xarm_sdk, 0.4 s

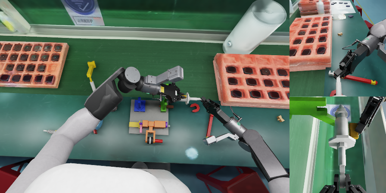R 371 -292 173, 71 70 0, 0 -1 100, 10. L 372 -188 210, -1 -85 -53, -100 0 1, 7. Camera 142 -32 841, 33 1 -94, 4 -100 0
right.set_servo_cartesian([371.1, -292.0, 172.6, 89.8, -0.4, 134.7])
right.set_gripper_position(118)
left.set_servo_cartesian([372.2, -187.5, 209.5, 178.4, -58.2, -88.9])
left.set_gripper_position(86)

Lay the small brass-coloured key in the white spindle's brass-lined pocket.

right.set_servo_cartesian([371.3, -292.2, 172.7, 89.7, -0.3, 134.6])
right.set_gripper_position(0)
left.set_servo_cartesian([371.7, -187.1, 201.3, 178.2, -58.0, -88.6])
left.set_gripper_position(0)
